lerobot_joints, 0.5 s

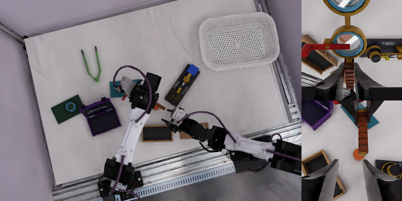R joints 59 82 37 27 13 6, 244 33 139, 67 67 -32, 71 -71 -2, 35. L joints -34 112 104 -75 -10 -78, 319 83 150, 19 5 -98, 70 -71 10, 15. Camera 219 108 1322, 8 -2 -100, -26 -97 0
{"right_j1.pos": 59.0, "right_j2.pos": 82.1, "right_j3.pos": 36.6, "right_j4.pos": 27.0, "right_j5.pos": 12.7, "right_j6.pos": 5.7, "right_grip.pos": 41, "left_j1.pos": -34.5, "left_j2.pos": 111.8, "left_j3.pos": 103.5, "left_j4.pos": -75.4, "left_j5.pos": -9.7, "left_j6.pos": -78.4, "left_grip.pos": 17}

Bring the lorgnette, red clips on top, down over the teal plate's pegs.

{"right_j1.pos": 59.3, "right_j2.pos": 82.7, "right_j3.pos": 36.6, "right_j4.pos": 27.7, "right_j5.pos": 14.0, "right_j6.pos": 5.3, "right_grip.pos": 42, "left_j1.pos": -34.9, "left_j2.pos": 114.1, "left_j3.pos": 102.2, "left_j4.pos": -77.5, "left_j5.pos": -11.3, "left_j6.pos": -78.8, "left_grip.pos": 0}
